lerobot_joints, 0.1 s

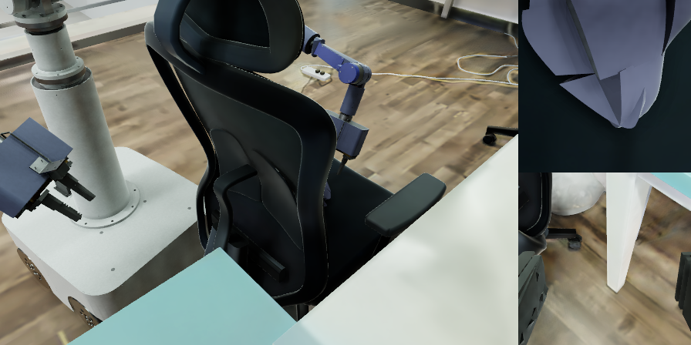R joints 9 26 3 -138 17 55 63, 374 -299 875, 63 34 -70, 48 -88 1, 41. L joints 8 79 -65 -46 -46 78 93, 495 394 578, -6 -36 -93, -99 14 1, 82. Camera 906 -510 1353, -46 62 -64, 80 60 0
{"right_j1.pos": 9.1, "right_j2.pos": 26.0, "right_j3.pos": 3.1, "right_j4.pos": -137.5, "right_j5.pos": 17.1, "right_j6.pos": 54.9, "right_j7.pos": 62.7, "right_grip.pos": 49, "left_j1.pos": 7.7, "left_j2.pos": 78.8, "left_j3.pos": -64.5, "left_j4.pos": -46.3, "left_j5.pos": -46.0, "left_j6.pos": 78.4, "left_j7.pos": 92.5, "left_grip.pos": 99}

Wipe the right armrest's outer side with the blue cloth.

{"right_j1.pos": 9.1, "right_j2.pos": 26.0, "right_j3.pos": 3.1, "right_j4.pos": -137.5, "right_j5.pos": 17.1, "right_j6.pos": 54.9, "right_j7.pos": 62.7, "right_grip.pos": 50, "left_j1.pos": 5.5, "left_j2.pos": 79.7, "left_j3.pos": -63.7, "left_j4.pos": -40.6, "left_j5.pos": -46.8, "left_j6.pos": 77.1, "left_j7.pos": 97.6, "left_grip.pos": 100}
